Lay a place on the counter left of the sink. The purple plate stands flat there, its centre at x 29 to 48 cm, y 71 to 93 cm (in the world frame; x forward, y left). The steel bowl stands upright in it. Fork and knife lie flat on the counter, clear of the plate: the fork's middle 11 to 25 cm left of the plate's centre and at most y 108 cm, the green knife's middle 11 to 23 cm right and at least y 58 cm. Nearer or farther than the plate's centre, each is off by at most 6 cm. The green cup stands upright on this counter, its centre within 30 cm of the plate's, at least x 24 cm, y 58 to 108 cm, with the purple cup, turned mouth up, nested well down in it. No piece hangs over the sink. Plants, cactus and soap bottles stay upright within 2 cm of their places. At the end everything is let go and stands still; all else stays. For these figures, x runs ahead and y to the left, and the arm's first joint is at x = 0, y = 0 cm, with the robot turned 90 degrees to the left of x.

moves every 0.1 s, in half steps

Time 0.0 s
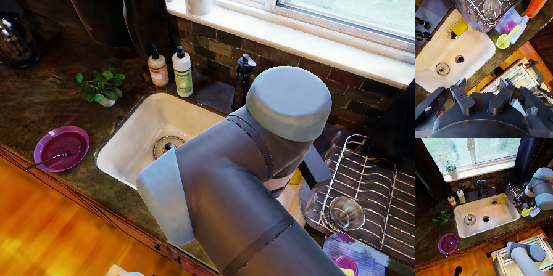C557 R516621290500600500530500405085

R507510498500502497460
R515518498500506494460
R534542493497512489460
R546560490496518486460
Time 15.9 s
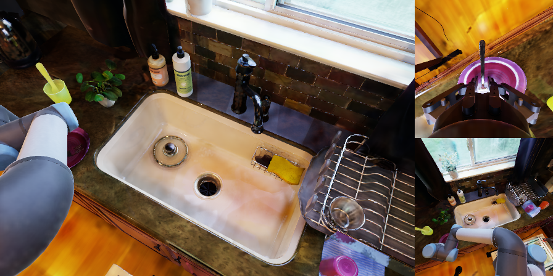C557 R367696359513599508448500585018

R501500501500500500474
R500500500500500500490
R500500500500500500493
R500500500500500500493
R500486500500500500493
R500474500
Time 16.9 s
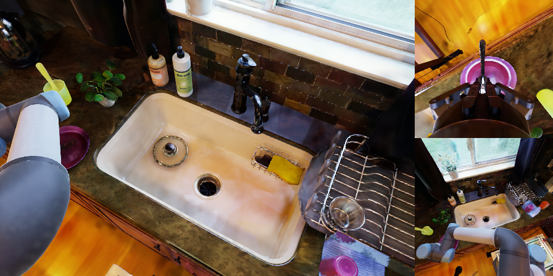C557 R365687360514599507448501585007

R483474507
R490486502
R496494502
R497494500
R497494500
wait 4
R489498512501496499493
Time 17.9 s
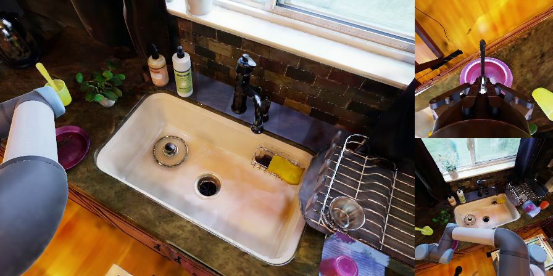C557 R363684360514599508448500585007

R480498522503492497493
R457500548506480497493
R443504567507472495493
R417506595508460491493
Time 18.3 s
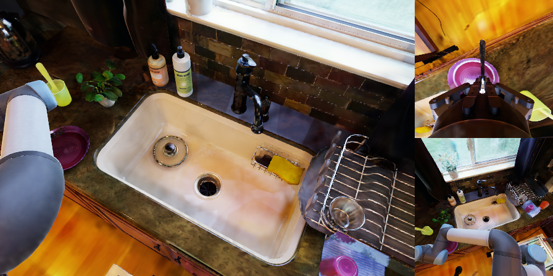C557 R355683370514598513437499578007

R407508610509454490493
R397508617511450488493
R398510616511450488493
R417528595508462491493
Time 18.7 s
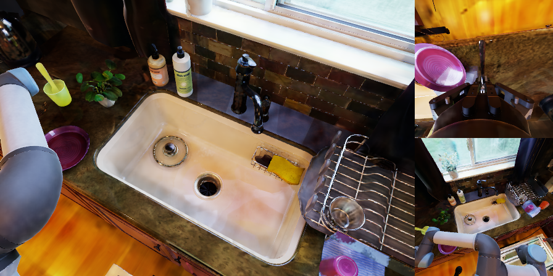C557 R337684390515596525417499556007

R437548576505474494493
R464562543500488497493
R477564528
R493554507
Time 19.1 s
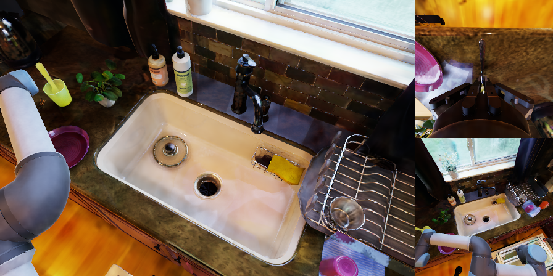C557 R330693398515595527412500548007

R497542503
R501524499
R500514500
R501510499
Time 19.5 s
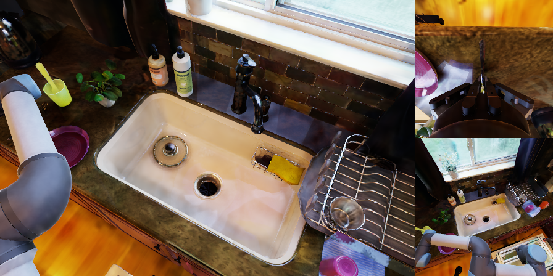C557 R330696399515595527412500548007

R500506500
R500508500
R501504501
R501506499
